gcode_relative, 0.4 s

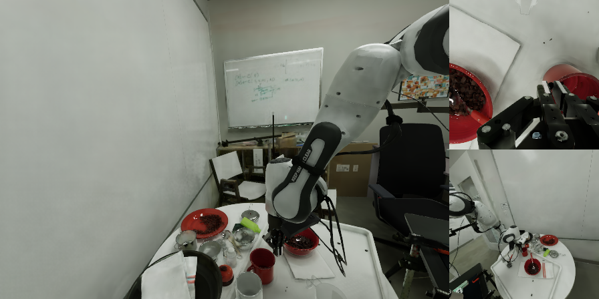R 570 39 114, 2 2 -100, 46 89 3, 8. Camera 394 566 632, 56 -79 -24, -82 -56 -8

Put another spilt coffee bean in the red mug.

G91 G1 X25.8 Y14.4 Z-17.2 A0.1 B-0.2 C0.8 S0.3
